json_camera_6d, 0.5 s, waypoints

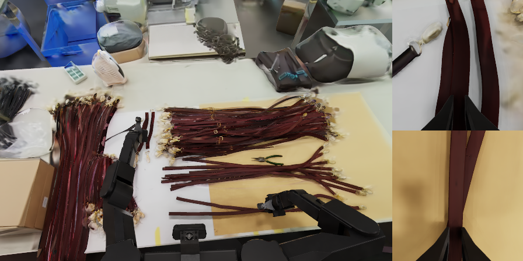R 347 390 1169, -32 50 81, -16 -87 47, 13. L -313 16 1389, 8 -15 99, 100 6 -7, 12. Camera 1245, -2 -49 -87
{"right": {"position": [0.347, 0.390, 1.169], "rotation": [-0.935, -0.018, -0.354, -0.162, -0.866, 0.472], "gripper": 0.013}, "left": {"position": [-0.313, 0.016, 1.389], "rotation": [0.045, -0.987, -0.154, 0.996, 0.056, -0.068], "gripper": 0.012}}

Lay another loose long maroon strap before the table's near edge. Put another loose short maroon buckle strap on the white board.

{"right": {"position": [0.347, 0.400, 1.174], "rotation": [-0.935, -0.018, -0.355, -0.171, -0.853, 0.494], "gripper": 0.000}, "left": {"position": [-0.306, 0.021, 1.394], "rotation": [0.069, -0.987, -0.144, 0.995, 0.078, -0.058], "gripper": 0.000}}
